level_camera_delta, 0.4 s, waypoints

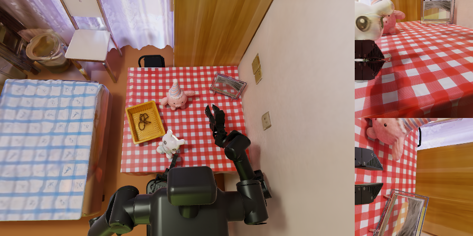R 205 1062 457, -11 49 87, 99 0 13, 25. L -8 1182 179, 26 49 83, -15 87 -46, 3. Camera 1221, 0 94 34, 100 0 0

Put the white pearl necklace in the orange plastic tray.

R500500500500500500502 L527369519501526498497
